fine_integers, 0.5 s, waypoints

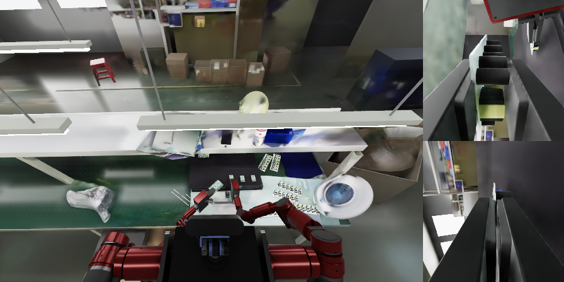R 558 -132 90, 96 9 -26, -26 -2 -97, 1. L 438 12 175, 71 -71 0, 0 0 -100, 15. Camera -117 -2 1258, 68 1 -73, 0 -100 -2
55849,-13189,8981,-14465,13283,-10109,114,43788,1152,17546,-7231,17640,-17574,1550

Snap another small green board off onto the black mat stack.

55557,-13204,8889,-14472,13259,-10110,1615,43788,1149,17557,-7230,17642,-17578,0
